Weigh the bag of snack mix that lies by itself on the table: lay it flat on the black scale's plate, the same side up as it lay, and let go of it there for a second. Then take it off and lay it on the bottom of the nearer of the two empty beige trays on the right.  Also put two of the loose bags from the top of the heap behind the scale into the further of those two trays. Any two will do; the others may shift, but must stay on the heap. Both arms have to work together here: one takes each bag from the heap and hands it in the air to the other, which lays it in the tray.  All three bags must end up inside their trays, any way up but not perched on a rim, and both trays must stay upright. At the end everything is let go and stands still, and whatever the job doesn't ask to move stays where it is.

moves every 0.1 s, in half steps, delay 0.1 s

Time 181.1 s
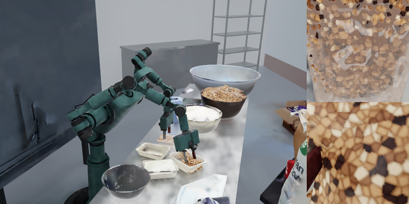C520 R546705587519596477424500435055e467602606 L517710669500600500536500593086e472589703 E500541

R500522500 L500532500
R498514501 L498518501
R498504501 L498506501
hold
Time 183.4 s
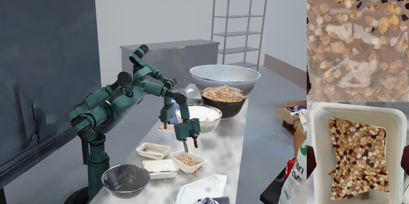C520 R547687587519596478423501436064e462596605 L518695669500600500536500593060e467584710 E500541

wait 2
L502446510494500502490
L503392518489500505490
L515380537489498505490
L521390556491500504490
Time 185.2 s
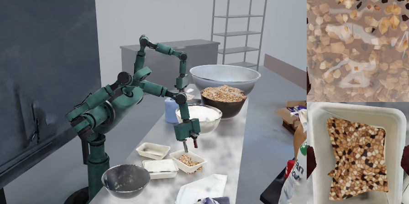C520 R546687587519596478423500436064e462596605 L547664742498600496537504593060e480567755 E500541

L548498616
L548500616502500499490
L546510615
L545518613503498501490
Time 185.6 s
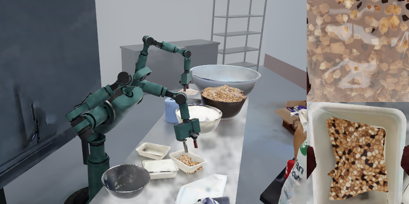C520 R546687587519596478423500436064e462596605 L559664770499600498538502592060e490569768 E500541

L541530611
L541538611
L538548608
L533556601
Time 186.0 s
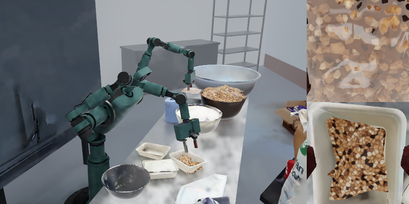C520 R546687587519596478423500436064e462596605 L569672794499600499538501592060e502574781 E500541

L532560599
L532564599
L527568586
L523572577
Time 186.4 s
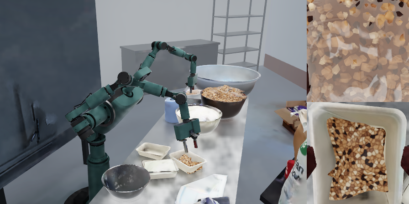C520 R547687587519596478423500436064e462596605 L576685814499600499538501593059e512583793 E500541

L515574546
L501574513
L498556501
L500538500
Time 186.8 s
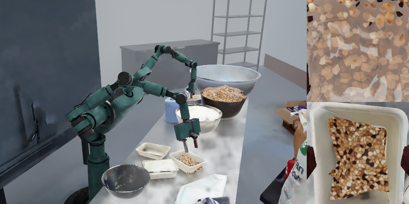C520 R547687587519596478423500436064e463596605 L577700822499600499537501593059e518590799 E500541

L500520500
L500506500
hold
hold
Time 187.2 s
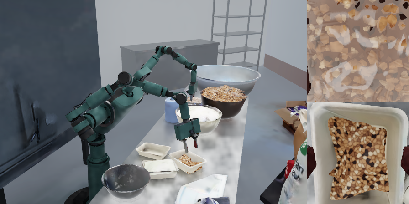C520 R547687587519596478423500436064e463596605 L578702821499600500537501593059e519591800 E500541

hold
L500500500502502499525
L500500500502502499525
L500498500500500500518
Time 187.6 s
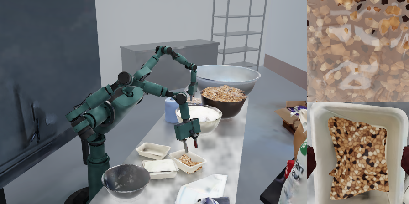C520 R547687587519596478423500436064e463596605 L577702821499600500537501593083e519591800 E500541

hold
hold
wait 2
L500488500
L502476499
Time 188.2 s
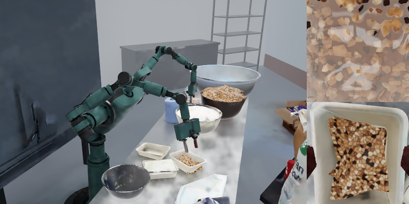C520 R547687587519596478423500436064e463596605 L577702821498600499537501593084e519590799 E500541

L504474498501502497500
L502474499
L502484499
L500494500
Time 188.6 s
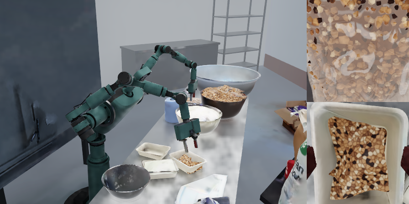C520 R547687587519596478423500436064e463596605 L577697821500600500538500592084e517589799 E500541

hold
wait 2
L496508502
L493516503
L491518504
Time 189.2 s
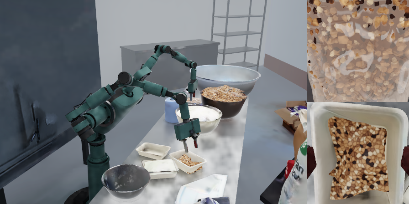C520 R547687587519596478423500436064e463596605 L577698821500600500538500592084e517589799 E500541

L493518503
L493518503
L491516504498500501500
L494510502
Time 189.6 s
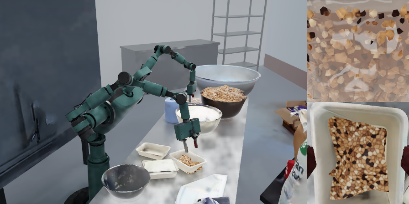C520 R547687587519596478423500436064e463596605 L575702822500600500538500592084e517590800 E500541

hold
hold
hold
L500500500500500500460
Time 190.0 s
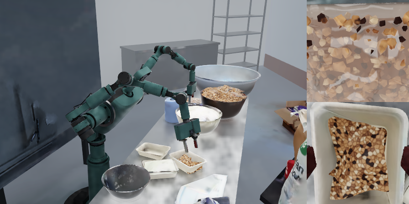C520 R547687587519596478423500436064e463596605 L575702822500600500538501592084e517590801 E500541

L500500500500500500460
L500500500500500500460
L500498500500500500460
L500498500500500500460
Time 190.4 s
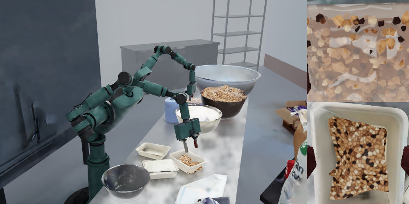C520 R547687587519596478423500436064e463596605 L575702822500600500538501592060e517590801 E500541

L500500500500500500460
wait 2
L500474500
L500448500
L502414499
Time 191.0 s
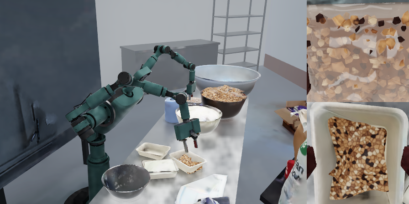C520 R547687587519596478423500436064e463596605 L574697822499600499538501592060e515588800 E500541

L502394499
L502436499
L500484500
hold
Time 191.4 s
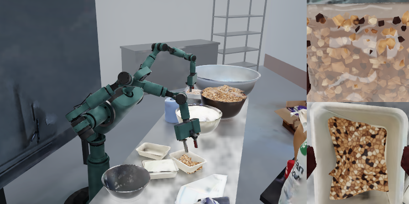C520 R547687587519596478423500436064e462595605 L575683822500600500539500592060e511584797 E500541

hold
hold
R496488512513494495522 L484460466494498502490
R495476526525490488522 L467418431489498505490
R493470531529490486509 L469412409485500506490
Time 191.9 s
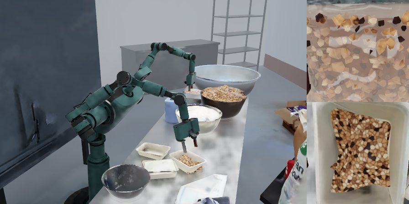C520 R546685591524596488427509433086e460592602 L571676816497600496537505593060e508582795 E500541

R494468528528490484500 L474424400481500508490
R493470526528490484500 L481444389477500507490
R493470526528490484500 L488458380475500508490
R492468529529490486500 L491470372474500511490
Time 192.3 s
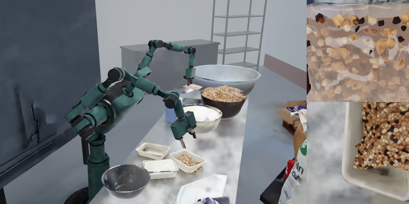C520 R545680597534593511435532431086e453583590 L567662792492597479536523590060e504577789 E500541

R493468526529490486500 L495480372474500511490
R494470528526488485500 L495482372474502511490
R492470529527488487500 L495482372472500511490
R492470529529490486500 L495482370472500511490
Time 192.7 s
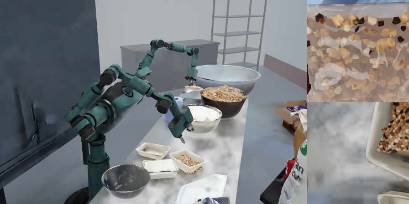C520 R543674603541586530445550433086e448579576 L566658767485591462534541585060e506576784 E500541

R492470529529490486500 L494482373472500511490
R492468529529490486500 L488482371472500511490
R492470527529490486500 L485484374472502511490
R492470527529490486500 L481484374470502512490
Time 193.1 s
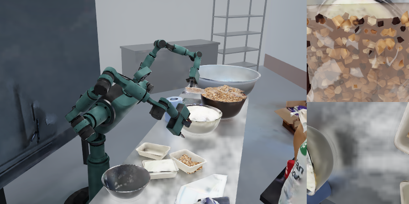C520 R542667610546572551457569442086e445580558 L564654739477579444530561574060e510576780 E500541

R492470527529490486500 L476486372469500513490
R494470526529490486500 L470486374469500513490
R493472525529490486500 L469484377469500513490
R492472527529488486500 L465486378467500514490
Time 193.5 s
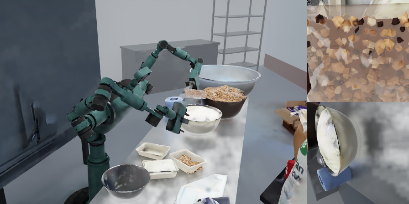C520 R540660616548554569470584455086e445589540 L558651712470562427523579557060e514577776 E500541

R492470527530490488500 L459488378467500515490
R492472527530490488500 L458490381467500515490
R492472527529488486500 L455490380467500514490
R492472529527488487500 L456490382467500515490
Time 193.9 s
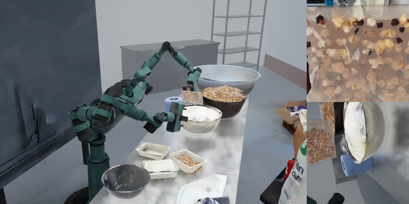C520 R538653623546530584485595474086e448604525 L549647682465535413513594532060e522580771 E500541

R492474527528490489500 L455490380467500515490
R493472531530490488500 L455492380467500515490
R494472533529488486500 L456492382467500515490
R501478539521490489500 L461496393477500512490
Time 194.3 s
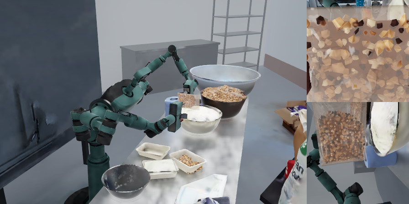C520 R536646630540506591497600495086e454616521 L539644656463507408504600506060e531585761 E500541

R509488544513494495500e537510528 L465500409486500508490
R512494540506498498500e531488535 L470498426493500505490
R511500537 L473500440
R507500521 L484502466
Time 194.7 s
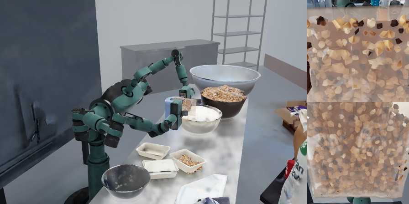C520 R538645638538500593500600500086e459620524 L532644639462500407499600501060e536590749 E500541

R502500506 L497502493
L500500500
hold
R500500500500500500460
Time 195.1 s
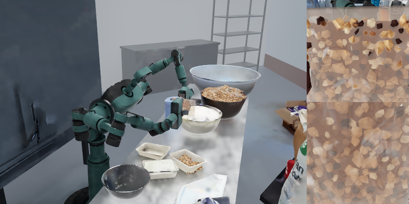C520 R539645639538500592500600500086e460620525 L531645637462501408499600501060e535590747 E500541

R500500500500500500460
R500500500500500500460
R500500500500500500460
R500500500500500500460
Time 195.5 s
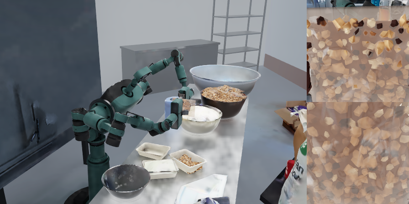C520 R539645639538500592500600500060e460620525 L531644637462501408499600501060e535590747 E500541

R500500500500500500460
hold
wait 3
L500500500498500501527
L500500500498500501527
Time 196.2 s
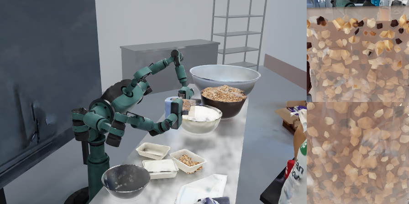C520 R539645639538500592500600500059e460620525 L531645637462500408500600500066e535590747 E500541

L500500500500500500520
hold
hold
hold
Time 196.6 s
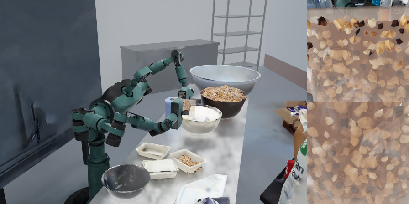C520 R539645639538500592500600500059e459618524 L531645637462500407499600500086e536590748 E500541

hold
R486506476495500504490 L511500526
R469512452490500506490 L521500552
R468520464478502509490 L530498568
R469526482469502513490 L531494576
R469526487469502513490 L534490583
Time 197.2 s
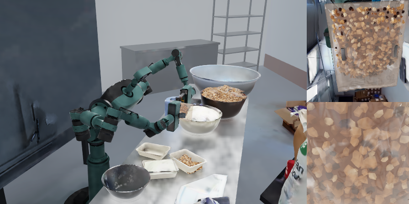C520 R532649631538517591491599485059e452609524 L537644650462500408499600500086e536589756 E500541

R469526489468500511490 L537490589
R470528491467500514490e467418555 L538490591
R468526491467500514490 L538488591
R469528489467502514490 L521492552
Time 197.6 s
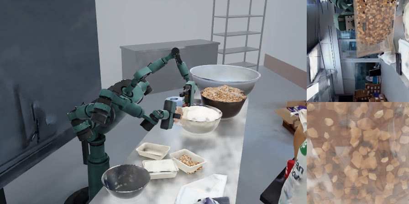C520 R525655629535542584480591463059e444592534 L545642670462500408499600500086e535589767 E500541

R469528489466502512490 L505498511
R469526489466500512490
R469526489467500514490
R469526489467500514490
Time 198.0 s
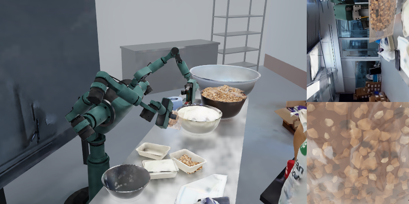C520 R519662628530565570470576442059e439579551 L547642673463500407499600500086e534589771 E500541

R468526489467500514490
R469528489467500514490
R469528489467500514490
R468528489467500514490
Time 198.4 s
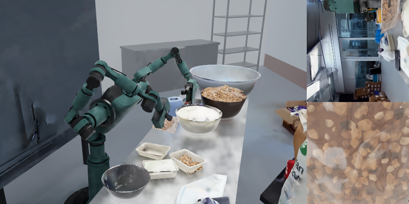C520 R512668625521583552463556426059e434572570 L546642673463500407499600500086e534589771 E500541

R468528489467500514490
R469528489467502514490
R468530489467500514490
R468536489467500514490
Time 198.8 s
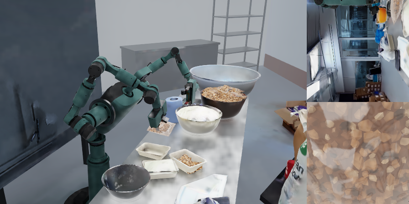C520 R505674623512595529457531415059e433571589 L546642673463500407499600500086e534589771 E500541

R469540489467500514490
R469556489467500515490
R468574489467500515490
R480586493480500508490
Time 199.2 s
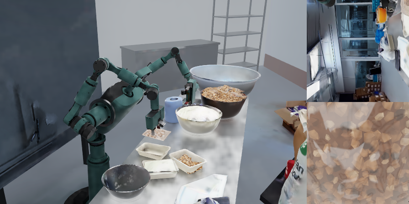C520 R499684620503600508455508411059e434574604 L546642673463500407499600500086e534589771 E500541

R490596496491500504490
R495556498
R498512501
hold
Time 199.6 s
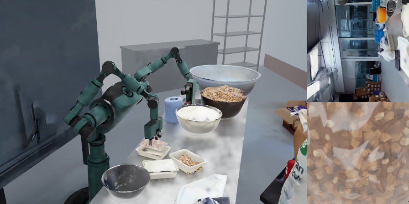C520 R496698620499600501454500411059e441580611 L546642673463500407499600500086e534589771 E500541

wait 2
R500522500
R502544499
R499550498
R499548498
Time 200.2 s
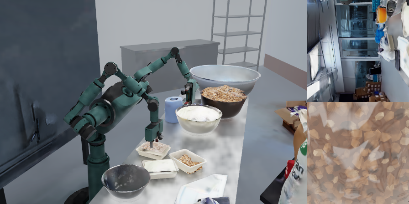C520 R497705620500600501454500411059e444582611 L546642673463500407499600500086e534589771 E500541

R500538500
R498530501
R498516501
R498504501
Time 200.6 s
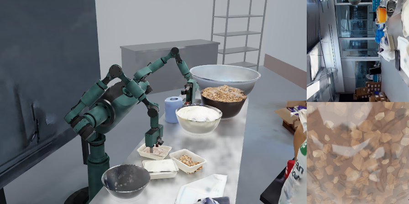C520 R497711620499600501454500411059e448584611 L546642673463500407499600500086e534589771 E500541

hold
hold
R500500500500500500514
R500500500500500500509
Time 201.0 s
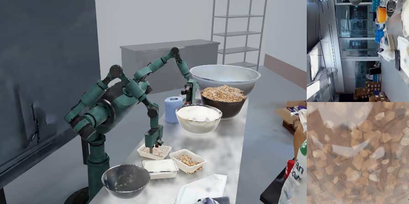C520 R497711620499600501454500411063e448585611 L546642673463500407499600500086e534589771 E500541

R500500500500500500505
hold
hold
hold
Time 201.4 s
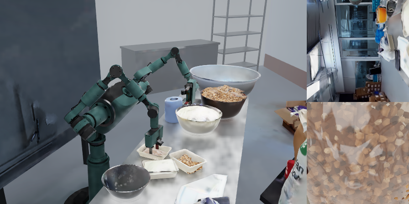C520 R497711620499600501454500411069e447584611 L546642673463500407499600500086e534589771 E500541

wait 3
R499476498
R499452498
R502424499
R502400499
R502392499
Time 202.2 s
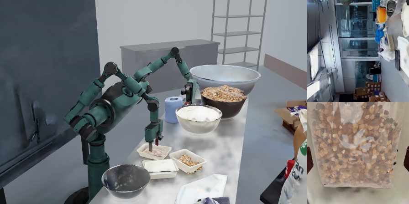C520 R496697619499600501454500411069e440580610 L546642673463500407499600500086e534589771 E500541

R503392501
R503440501
R500486500
hold
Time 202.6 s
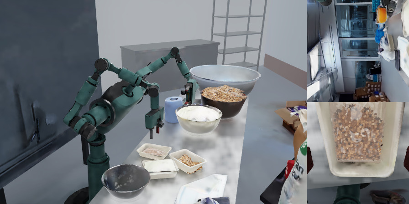C520 R498682619500600501454501411069e433576610 L546642673463500407499600500086e534589771 E500541

hold
hold
hold
hold
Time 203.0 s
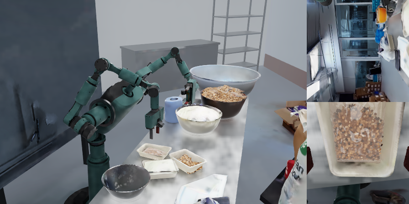C520 R497682619500600501454501411069e433576610 L546642673463500407499600500086e534589771 E500541

hold
hold
hold
hold
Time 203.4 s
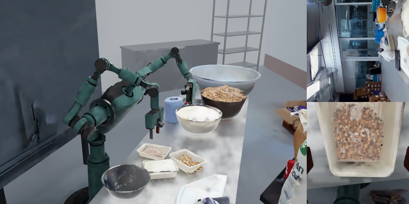C520 R497682619500600501454500411069e433576610 L546642673463500407499600500086e534589771 E500541

hold
hold
hold
hold
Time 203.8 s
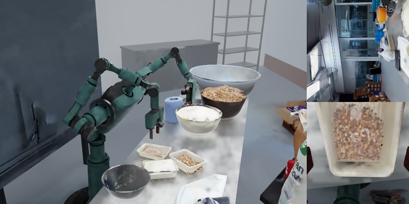C520 R497682619500600501454500411069e433576610 L546642673463500407499600500086e534589771 E500541

done
